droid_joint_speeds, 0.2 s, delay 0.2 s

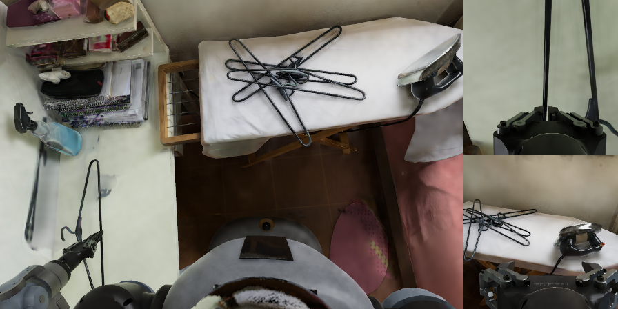R joints -128 51 109 121 51 -34 -50, 301 -467 238, 77 28 -58, 35 -94 1, 103. L joints 156 -57 -83 -115 115 -20 -21, 99 516 -15, 51 -6 -86, -17 97 -17, 8. Camera 143 0 869, 23 11 -97, 3 -99 -11

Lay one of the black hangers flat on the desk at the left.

[0.00, 0.00, 0.00, 0.00, 0.00, 0.00, 0.00, 0.00, -0.34, -0.07, 0.16, 0.17, 0.23, -0.09, -0.16, 1.00]
